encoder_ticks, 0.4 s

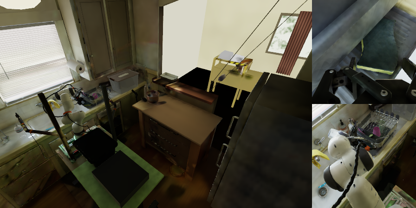R joints -12 39 -11 -91 -36 111 -46, 534 -363 212, -43 -52 -74, -71 70 -8, 84. Camera -1650 438 1621, 54 -62 -57, -75 -66 0
1911,2494,1926,1010,1642,3312,1523,84

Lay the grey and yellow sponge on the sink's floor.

1903,2490,1933,999,1633,3321,1530,84
